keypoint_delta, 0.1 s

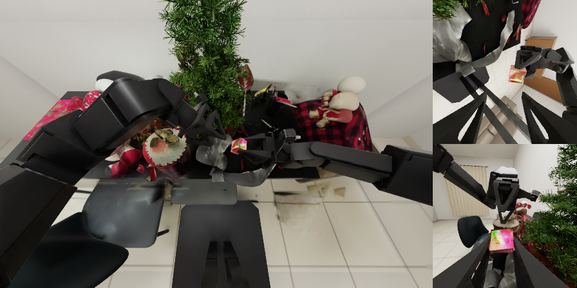R 75 325 176, -98 -17 11, 11 0 99, 35. L -4 300 184, 70 68 -22, 68 -73 -10, 61. Base. Camera 559, 0 87 49, 100 0 0

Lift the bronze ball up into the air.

R526508503501498503500498494 L479484505503502508494506510 B500500500
